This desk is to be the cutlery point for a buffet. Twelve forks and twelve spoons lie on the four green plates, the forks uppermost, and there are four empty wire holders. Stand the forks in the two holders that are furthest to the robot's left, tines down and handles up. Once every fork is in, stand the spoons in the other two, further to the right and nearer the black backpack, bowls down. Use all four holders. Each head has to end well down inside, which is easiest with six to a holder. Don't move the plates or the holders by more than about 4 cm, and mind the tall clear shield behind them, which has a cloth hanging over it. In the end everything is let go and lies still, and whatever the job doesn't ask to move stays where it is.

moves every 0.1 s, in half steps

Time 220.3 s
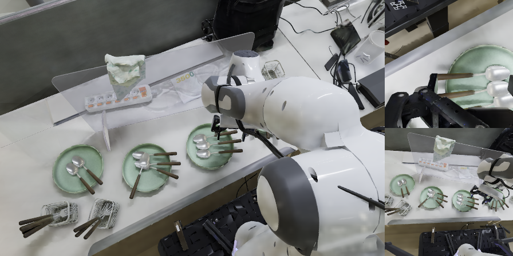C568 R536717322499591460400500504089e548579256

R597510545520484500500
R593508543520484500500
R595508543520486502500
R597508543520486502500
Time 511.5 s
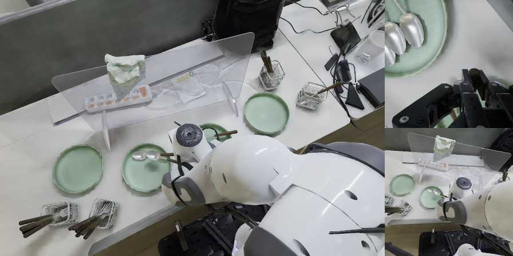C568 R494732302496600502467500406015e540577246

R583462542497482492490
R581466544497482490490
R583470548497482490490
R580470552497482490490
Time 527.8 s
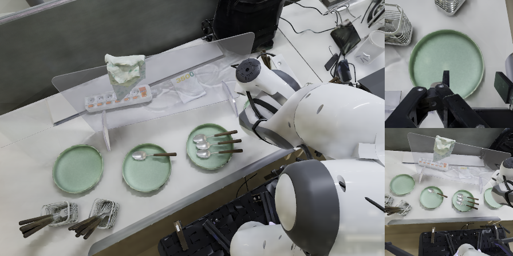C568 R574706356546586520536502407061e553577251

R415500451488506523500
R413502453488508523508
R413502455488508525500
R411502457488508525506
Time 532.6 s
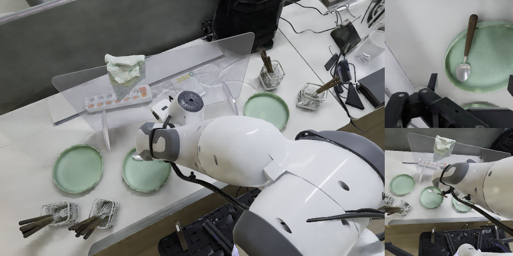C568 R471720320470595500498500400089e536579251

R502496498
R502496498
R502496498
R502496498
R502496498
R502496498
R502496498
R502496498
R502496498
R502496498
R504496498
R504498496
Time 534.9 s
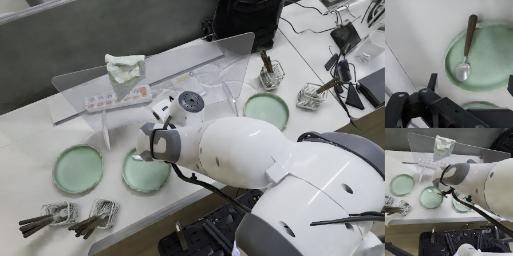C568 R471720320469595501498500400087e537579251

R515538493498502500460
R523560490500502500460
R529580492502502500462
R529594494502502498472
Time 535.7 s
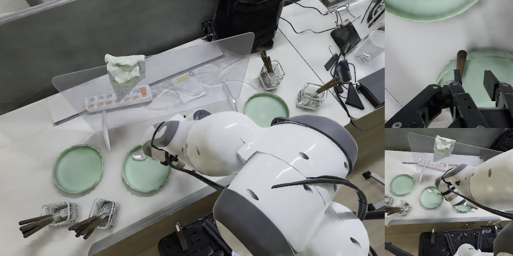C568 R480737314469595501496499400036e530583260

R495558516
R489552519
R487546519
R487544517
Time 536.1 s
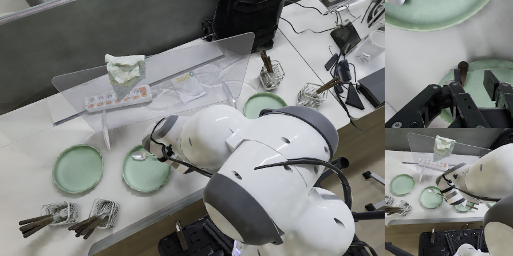C568 R480742314469595501496499400036e527586265

R489542515
R489538515
R489538515
R489538515
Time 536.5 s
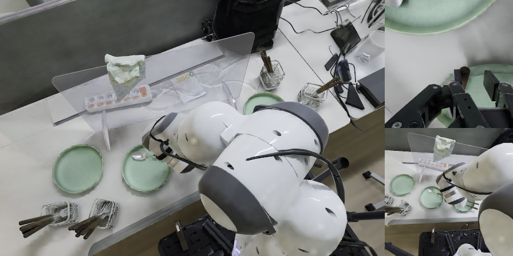C568 R480746315469595501496499400036e526588268

R489538515
R489534515
R491528515
R491522513
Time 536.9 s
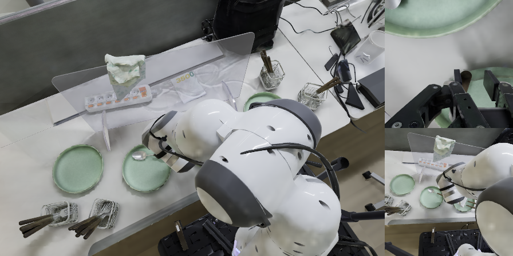C568 R480748315469595500496499400036e525590270

R491518513
R491518513
R491518513
R493516510
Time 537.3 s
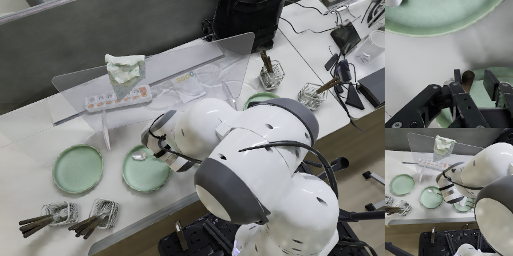C568 R479748315469595501496500400036e524590271

R495514508
R498508504
hold
hold
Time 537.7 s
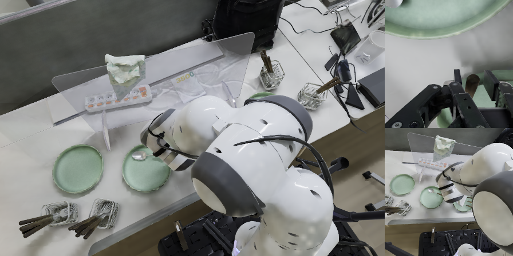C568 R478751316469595501496499400036e523592273

R500496498
R500494498
R502494498
R502494498
R502496498
R502496498
R502496498
R502496498
R502496498
R502496498
R502496498
R502496498
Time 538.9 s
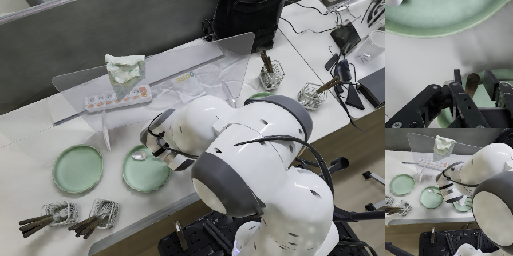C568 R478750317469595501496500400036e523592273

R502496498
R502498496
R502500496
hold
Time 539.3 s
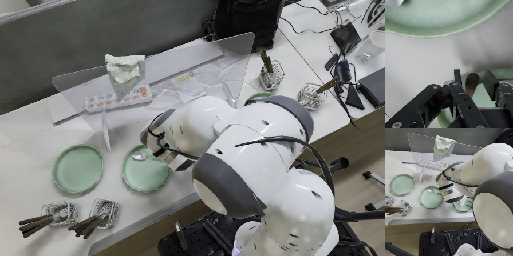C568 R478750316469595501496500400036e523592273

hold
hold
hold
hold
R498500500500500500464
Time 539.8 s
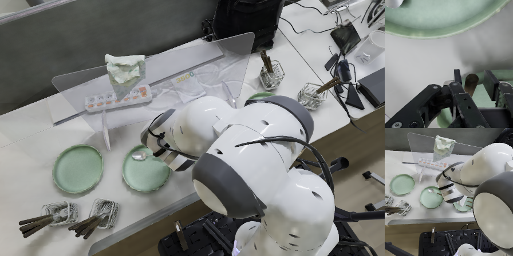C568 R479750316469595501496500400034e523592273

R498500500500500500464
R498500500500500500468
R498500500500500500478
R498500500500500500485
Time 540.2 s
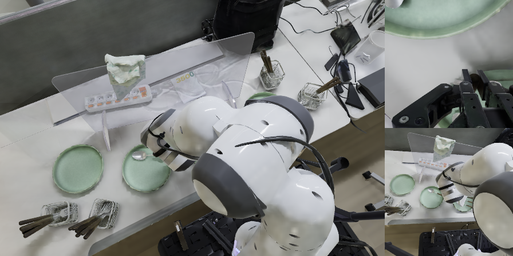C568 R479750316469595501496500400016e523592272

R498500500500500500485
R498500500500500500485
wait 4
R498492500
R500484500
R502468502
R504454500
R514438499
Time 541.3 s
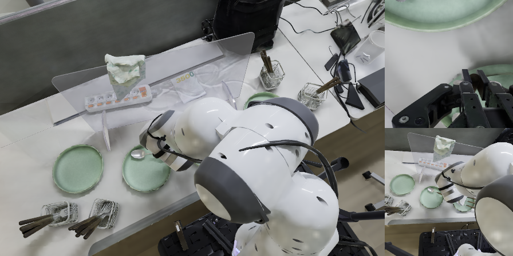C568 R478747318469595502497501400016e525590270

R526426500498500498490
R558416506496498496490
R585412514497496492490
R601422516497496490490
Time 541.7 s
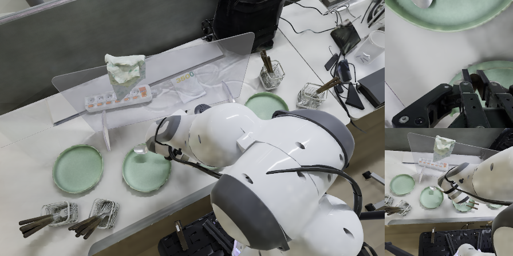C568 R485736321472596502500502400016e532584262

R605434516497496490490
R595448511497496492490
R593458513495496490490
R593462517495496490490
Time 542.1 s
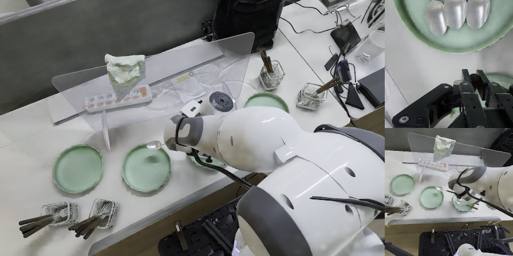C568 R498728325476597501504502400016e540579254

R589466519497498488490
R591466523497498488490
R592466525497496486490
R590466525497496486490
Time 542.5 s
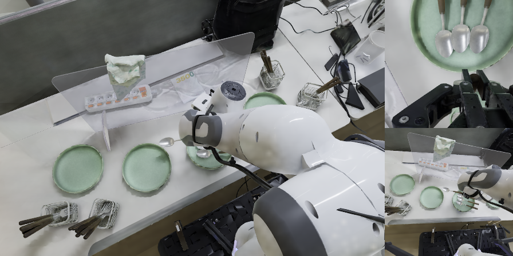C568 R511724329483598500507501400016e545578251

R590466527499496486490
R590464531499496484490
R588464533499496484490
R587462537499496482490
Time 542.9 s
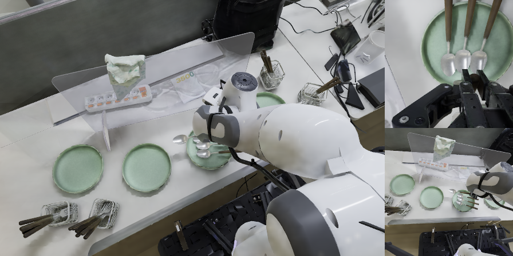C568 R523719333490599500512501401015e549577248

R591462541499496482490
R589464541499498482490
R591464541500498480490
R593464541500498480490
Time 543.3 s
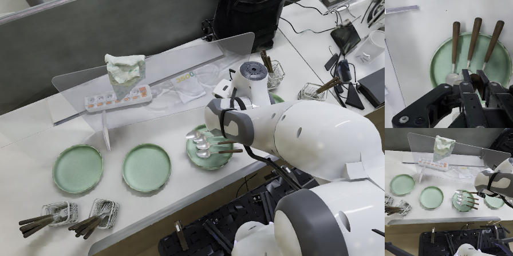C568 R534715337497600501515501401015e551576246

R589464541500496480490
R591464543502496478490
R593462543502496478490
R591464543502496478490
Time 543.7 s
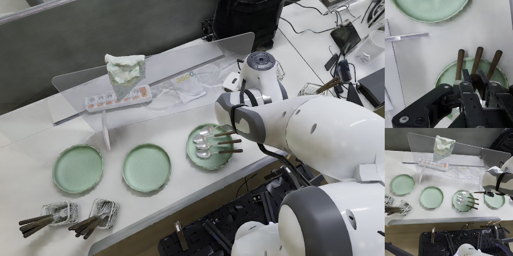C568 R546710343506600503520501402015e553576245

R595464543502498478490
R597464545502498476490
R595464543502498478490
R595464545502498476490
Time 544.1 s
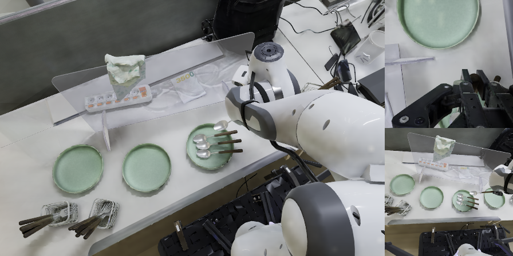C568 R559704349516598506524502403015e554576245

R597466545502496476490
R595468545502496476490
R597470547502496476490
R599472550502496476490
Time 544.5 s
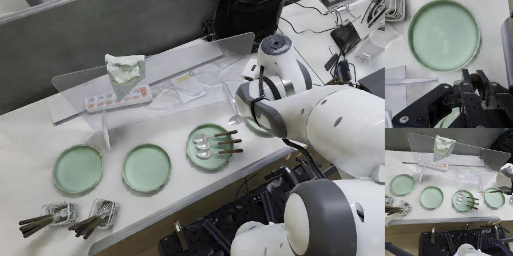C568 R569699353525597509527502404015e555576245

R598476552502496478490
R600478554502496476490
R602480556502494476490
R600482556502494476490
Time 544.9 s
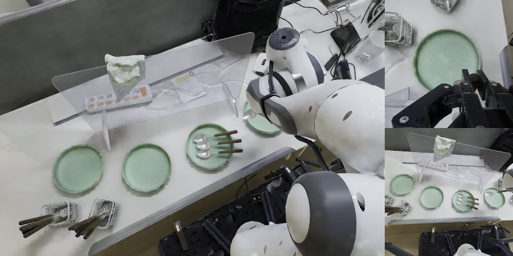C568 R583693359535593513530502405015e556576247

R600484558504494476490
R602484562504492476490
R600488562506492476490
R601490564506492476490
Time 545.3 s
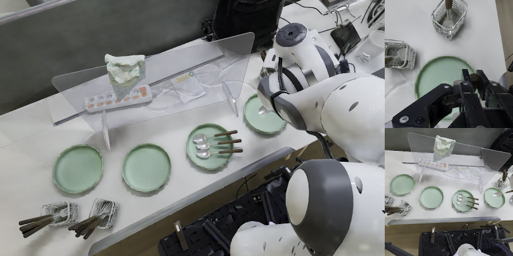C568 R595689365544588517534501406015e556577250

R601492566508492477490
R599494566508494477490
R601496568508494477490
R601498568510494477490
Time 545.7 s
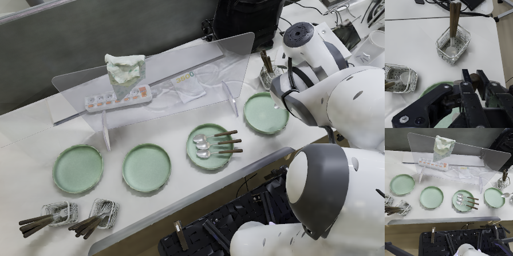C568 R608686372552583522539500408015e558578255

R599500568510494479490
R601502568510494479490
R603504568510496479490
R601506568510496479490
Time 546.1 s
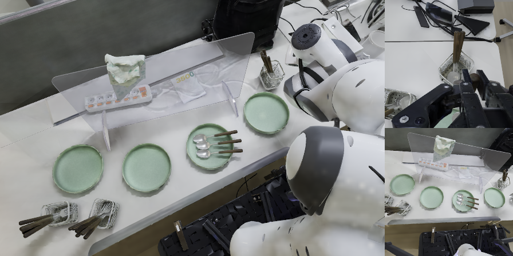C568 R620684378559576527542500409015e559580261

R599510568510496479490
R592514563509496483490
R582516558507496484490
R572518552507496486490
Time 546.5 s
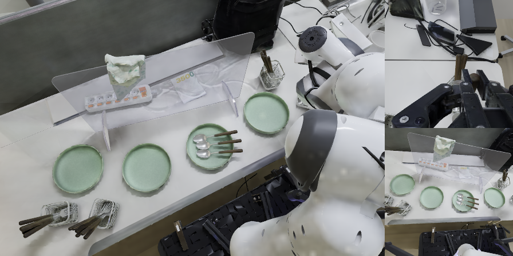C568 R631684384563571531545500410015e560583267

R561516547507498488490
R551516540505498490490
R545516536505498492490
R542516533504498494490
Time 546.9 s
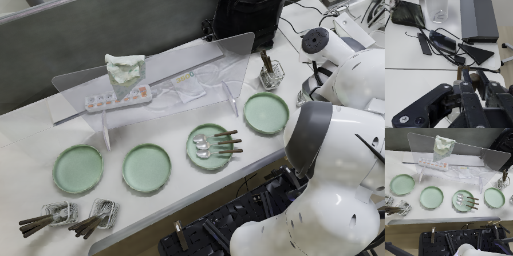C568 R635685387565568533546500411015e561585271

R540516529
R536516527
R536516525
R536516525
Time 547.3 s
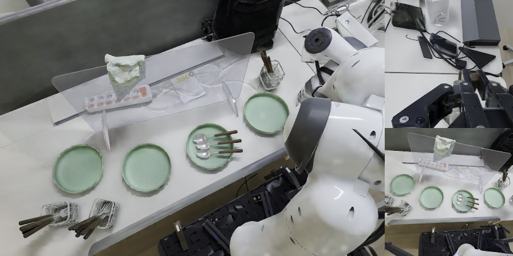C568 R638685389566567534546500411015e562586273

R532516523
R529516520
R523516518
R521514518
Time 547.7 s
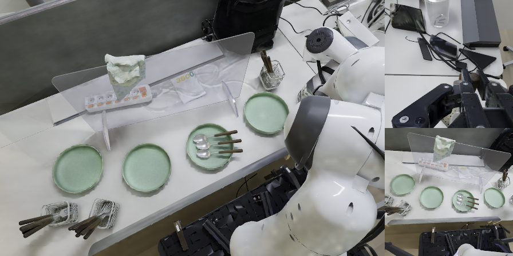C568 R640685390566567534546500411015e562587275

R519514515
R517512513
R513510511
R508506507
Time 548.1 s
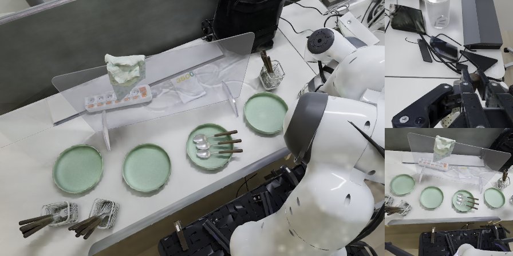C568 R642687392566567534546500411015e563589277

hold
hold
R498496498
R496496496
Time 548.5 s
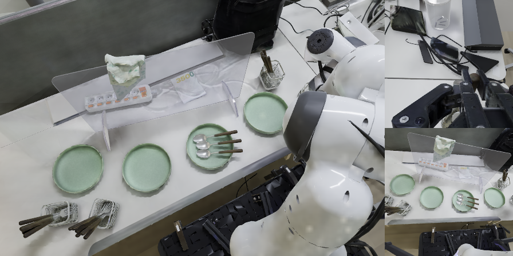C568 R643687393566566535546500411015e563589278

R496496496
R496496496
R496496496
R496496496
R496496496
R496496496
R496498496
R496498496
R496500496
R496502494
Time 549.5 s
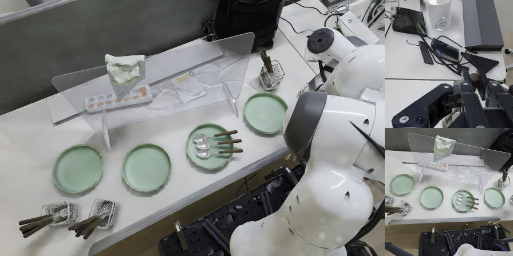C568 R643687393566566535546501411015e563589278

R496502494
R496502494
R498502496
hold
hold
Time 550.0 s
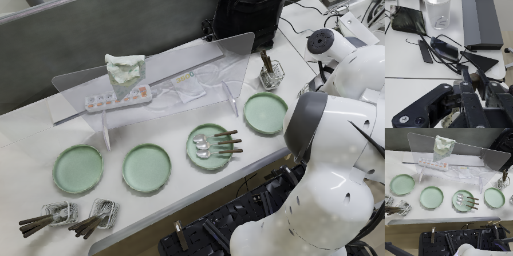C568 R642687392566566535546501411015e563589278

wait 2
R498516500
R494530500
R492550497
R492566499
R494576504
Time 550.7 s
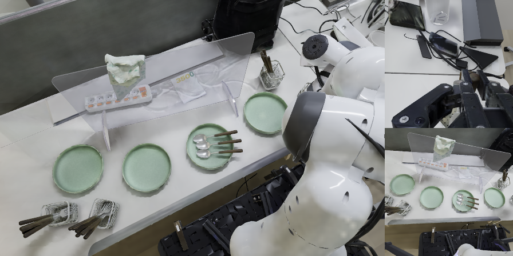C568 R640692390566567534546500411015e563589279

R498576506
R501564510
R503554510
R505544512
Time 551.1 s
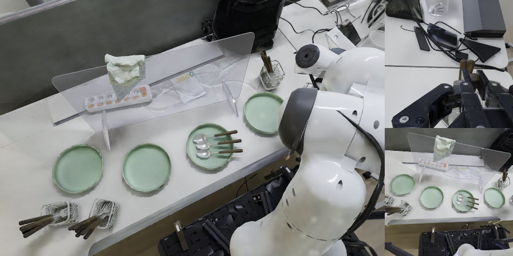C568 R639701389566567534546499411015e562592282

R505536514
R507532515
R507528517
R507528517
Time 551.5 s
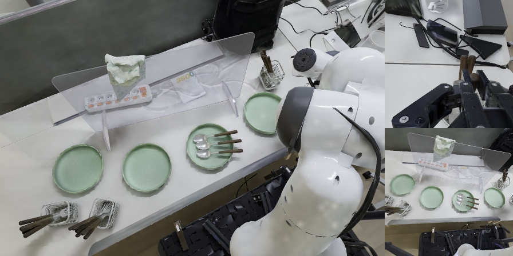C568 R638704389566567534546500411015e562593284

R507528517
R507530517
R509526517
R511520517
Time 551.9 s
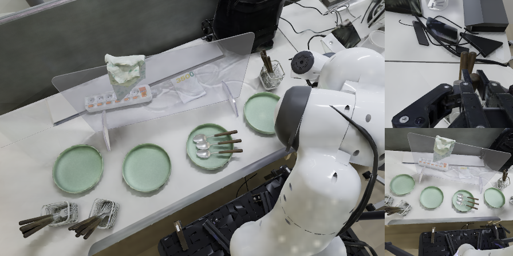C568 R637706388566567534546500411015e562594285

R511516519
R513512519
R511510519
R511510519
